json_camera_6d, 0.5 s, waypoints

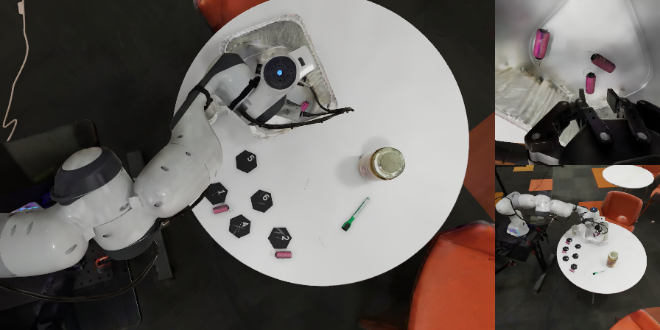R 97 -259 1157, 8 -20 98, -96 -27 3, 41. Camera 1207, 0 -9 -100
{"arm": {"position": [0.097, -0.259, 1.157], "rotation": [-0.262, 0.941, 0.214, -0.961, -0.274, 0.027], "gripper": 0.041}}

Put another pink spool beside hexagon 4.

{"arm": {"position": [0.100, -0.270, 1.192], "rotation": [-0.226, 0.950, 0.217, -0.971, -0.237, 0.024], "gripper": 0.040}}
